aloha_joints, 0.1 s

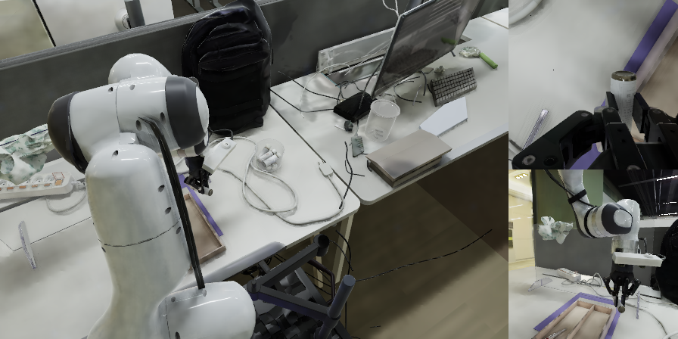R joints -14 27 -11 -122 6 143 -61, 491 -232 95, -12 1 -99, -53 85 7, 22. Camera -211 -25 981, 58 -33 -75, -50 -87 0
[-0.236, 0.478, -0.186, -2.129, 0.107, 2.492, -1.068, 0.24]

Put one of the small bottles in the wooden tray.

[-0.154, 0.383, -0.193, -2.293, 0.159, 2.608, -0.858, 0.00]
